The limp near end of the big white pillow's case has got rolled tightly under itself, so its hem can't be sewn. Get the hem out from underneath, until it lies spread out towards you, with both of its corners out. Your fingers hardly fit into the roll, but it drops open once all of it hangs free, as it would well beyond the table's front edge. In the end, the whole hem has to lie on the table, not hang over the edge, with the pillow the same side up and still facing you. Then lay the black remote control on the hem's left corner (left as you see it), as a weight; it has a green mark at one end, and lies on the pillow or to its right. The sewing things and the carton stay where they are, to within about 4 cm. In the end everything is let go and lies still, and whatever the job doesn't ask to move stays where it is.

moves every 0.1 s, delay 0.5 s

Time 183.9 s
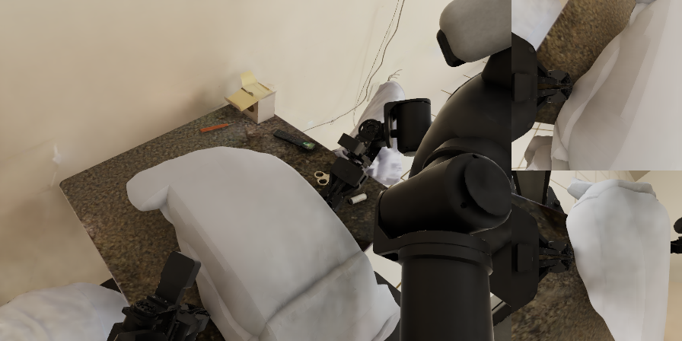C545 R543680383446569451433500574000e656648422 L476679322525582551589501455000e535607249

R503494489 L509500499
R501495492 L507500501
R499496494 L507500501
R499496494 L506500502
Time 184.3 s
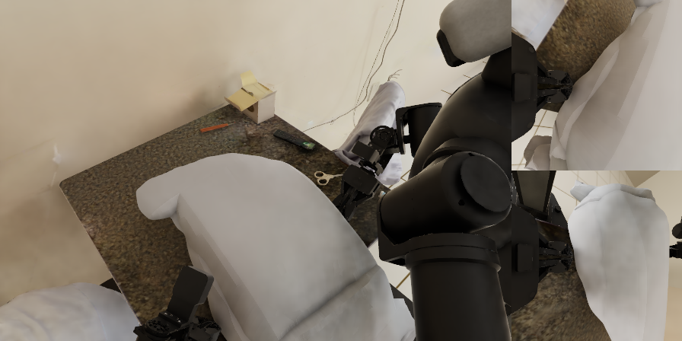C545 R549680376448568449431501572000e661648420 L482679316525582552589501455000e542607247

R499496494 L506500502
R499495494 L506500502
R499495494 L506500502
R499495494 L506500502
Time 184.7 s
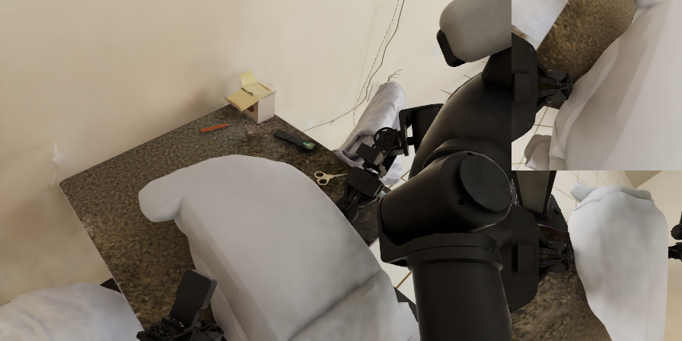C545 R551680374448568448430501572000e662648420 L483679314525582552589501455000e543607247

R499495494 L505500501
R499495494 L505500501
R499495494 L505500501
R499495494 L505500501
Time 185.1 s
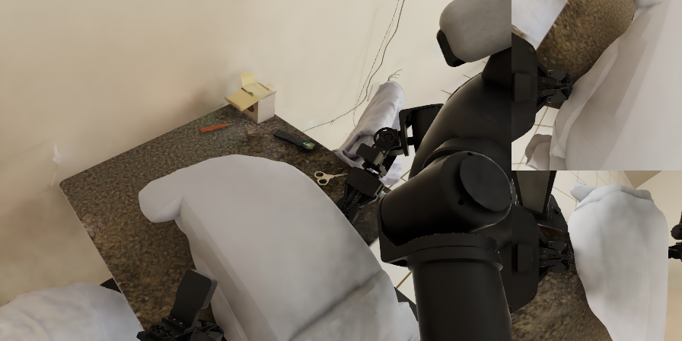C545 R551680374448568448430501572000e662648420 L483679314525582552589501455000e543607247

R499495494 L505500501
R499495494 L505500501
R499495494 L505500501
R499495494 L505500501
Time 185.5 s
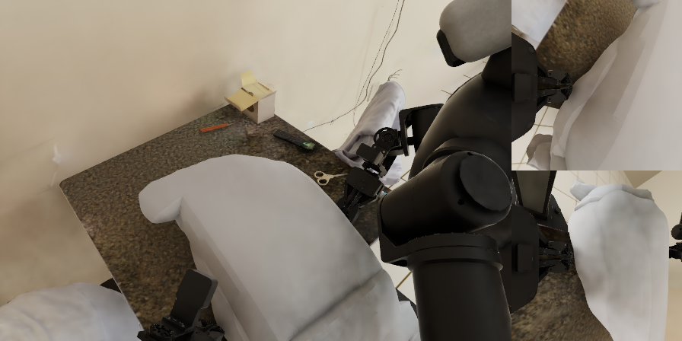C545 R551680374448568448430501572000e662648420 L483679314525582551589501455000e543607247

R496495497 L502500505
R493496501 L499500508
R487495508500500501500 L492500516
R482495513500501501500 L487500521
R478494518500502501500 L483500527
R476495521500502501500 L481499529
R474495523500502501500 L479499531
R474495523499503501500 L479499530
R474494522499503501500 L479500530
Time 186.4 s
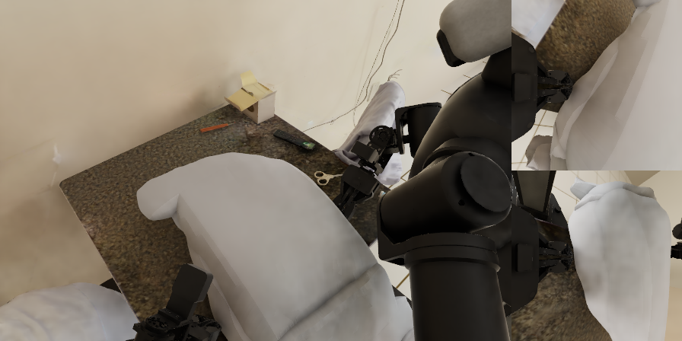C545 R548680377448568449431501572000e660648421 L480679318526582551589500455000e539607248

R475495522500502501500 L479500530
R475495522500502501500 L479500530
R475495522500502501500 L478499529e470496521
R474495522500502501500 L478499528e470494523
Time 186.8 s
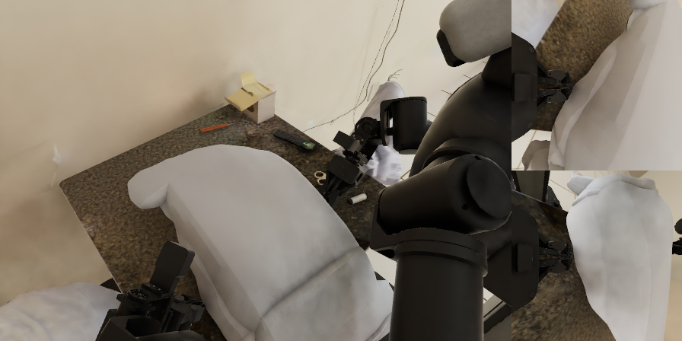C545 R539680388446569452434501575000e652648423 L472679328526582551589500455000e528607252

R474495522500502501500 L478499530
R475495522500502501500 L478500529
R476496523500502501500 L477501526
R476497523499502500500 L478501522
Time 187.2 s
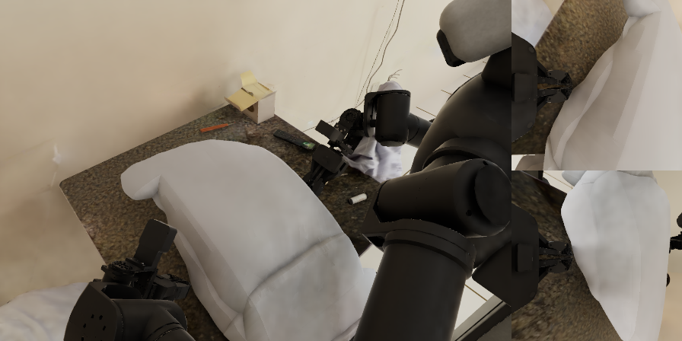C545 R530680399444570455438501579000e645648426 L462679340526582551589500455000e515604259

R486498512 L484501512
R485498514500502500500 L483500519e496530520
R481499518 L480499526
R477498525500503500500 L476496534
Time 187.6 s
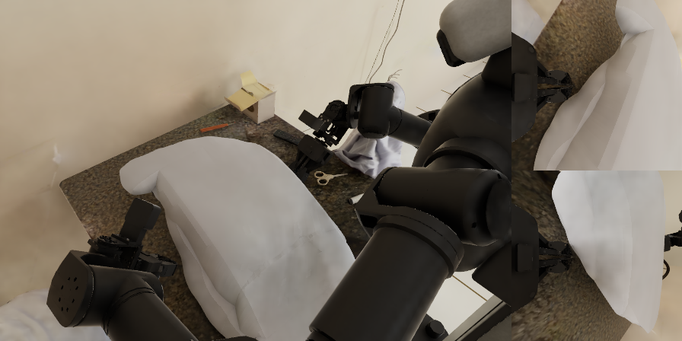C545 R520680409442570458442500581000e637646428 L454679352527581552589500454000e503600269

R477499527500504500500 L475496533
R476498525500503500500 L475497533
R480499522500503499500e482485511 L479497528
R482498519e485485512 L482497524
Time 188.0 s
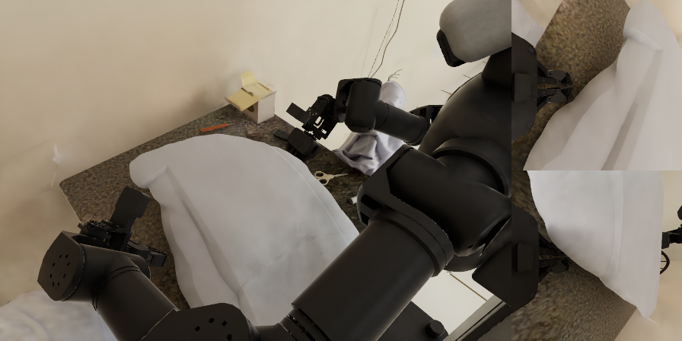C545 R513680416441570460444501583000e631643430 L446680358527583549588499453000e497603279

R488500514501501500500 L486499516
R492500508 L491499512
R496500501 L495499505
R498499499 L498499502
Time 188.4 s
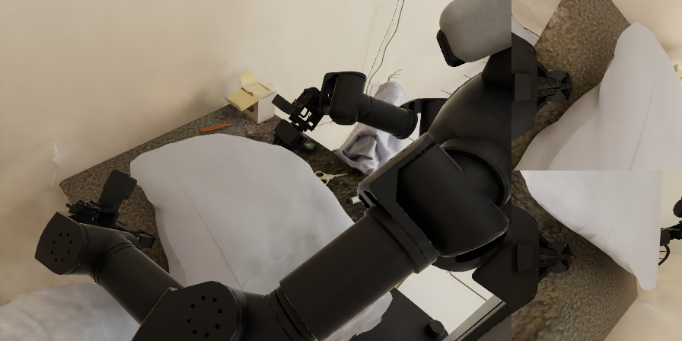C545 R503679428439570463449501586000e622639433 L436680371527582551589500453000e494613295

R499500498
R499500498
R500500498
R500499498
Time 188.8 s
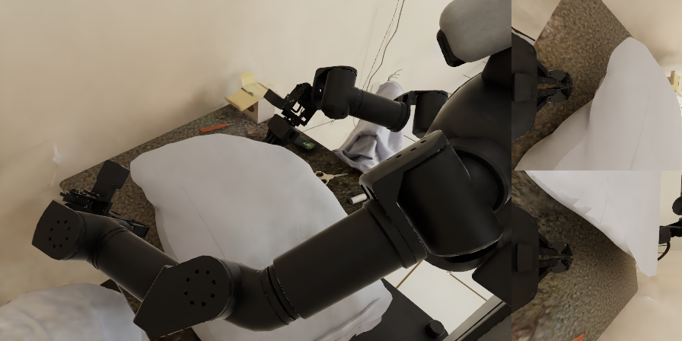C545 R499679433439571465450500587000e619636435 L433679376527582551589500454000e492613304

R500500498
hold
R507499503 L499500494
R514498507 L499500488
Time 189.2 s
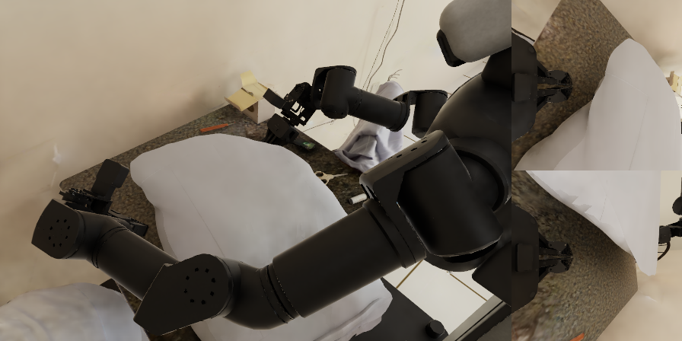C545 R499679433439571464450500587000e619636435 L432679376527582551589500454000e492613304

R527498517 L499499477
R536497522 L500499471
R545497525 L501499463
R549496523 L502499458
R549498509500499500500 L506499457
R547499495 L511500460
R543501474499497501500 L518501461
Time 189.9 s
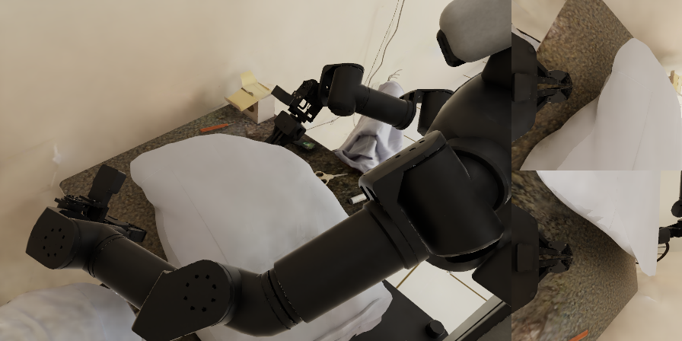C545 R506678436439571464449501586000e626636437 L432679370527581552589500454000e492613300

R541502463499496501500 L523502462
R540504454499495500500 L524503463
R524503473 L518504475497501500500
R524503471500498501500 L518506482496502499500
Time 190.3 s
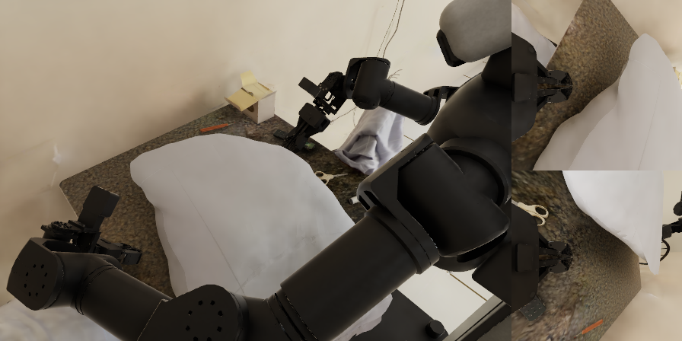C545 R526677442439571463449500586000e643637440 L434678355527581552589500454000e495608288

R516501482 L516503483e516512482
R524503469499497500500 L521508464494502500500e539552462
R532502461500496500500 L529504466e557576447
R535504456499496500500 L532500466e565582445
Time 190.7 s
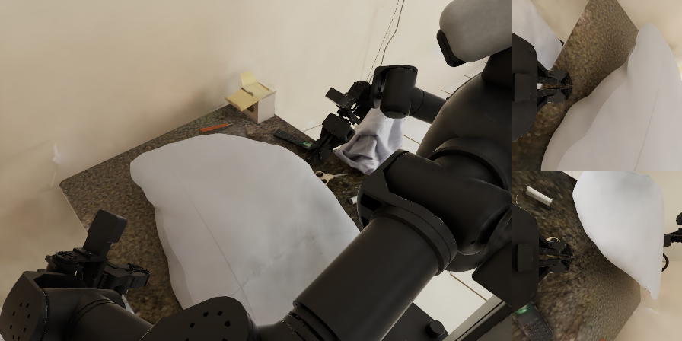C545 R541677428441570459444501583000e659639436 L442678343526580554589501455000e497595274

R530503463499497500500e530498480 L534501462e571590443
R521502476e521499484 L532503467e571597446
R515502482499498500500 L529504474502498498500e569602452
R507502493 L525506485503499498500e562603461
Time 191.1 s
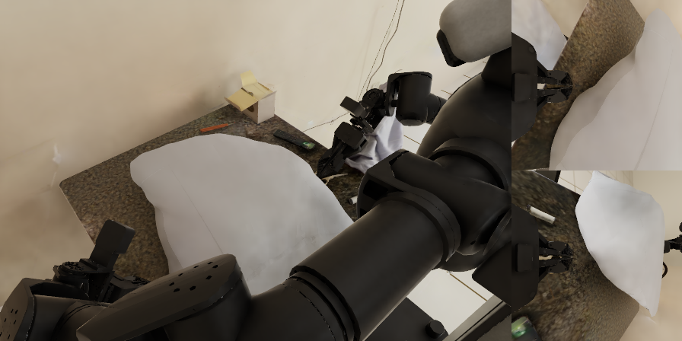C545 R550677417441569457441500581000e668640432 L446679336527582550589500454000e496582274

R503501500 L520506496504499498500e554601471
R500500502 L517507506505499497500e545595480
L515509516506500497500e535587490
L514510527507501497500e524574499
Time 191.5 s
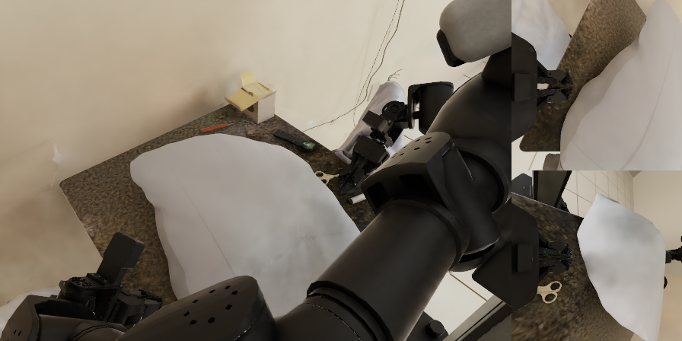C545 R560678403443568453437501578000e678639426 L452677327526584548588500453000e502580266

L511508533507502498500e513555505
L506502528506501499500e505530507
L501498513504500500500
L500499502
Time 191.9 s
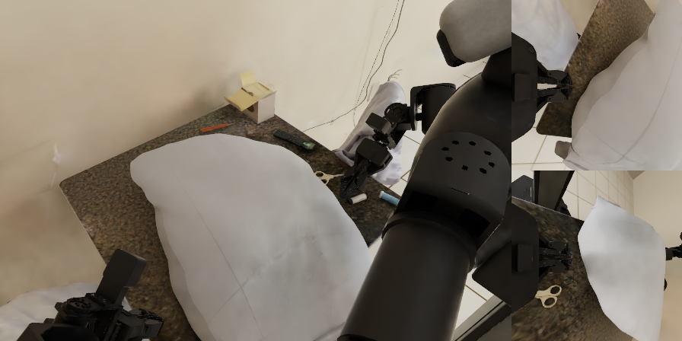C545 R561678402444568453436501577000e680638425 L454677317524585546589499455000e511588258

hold
hold
hold
hold
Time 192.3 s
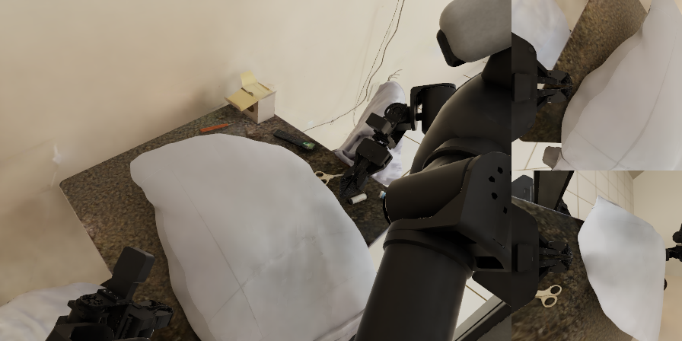C545 R561678402444568453437501577000e680638425 L457679324527582551589500454000e516604258

hold
R496500497 L504501503
R493501494 L507501505
R485500486 L514501508
R480501482 L518502511
R475501476 L523502515
R472502474 L527502517
R474500473 L526502516
